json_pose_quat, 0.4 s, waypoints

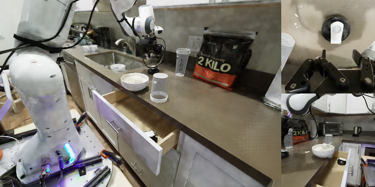R 721 227 118, 36 8 -93, -34 94 -5, 64. Camera -10 -486 380, 56 66 -49, 76 -64 1
{"arm": {"position": [0.721, 0.227, 0.118], "rotation": [0.187, -0.173, 0.967, 0.009], "gripper": 0.064}}

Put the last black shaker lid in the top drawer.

{"arm": {"position": [0.733, 0.229, 0.078], "rotation": [0.151, -0.182, 0.972, 0.016]}}
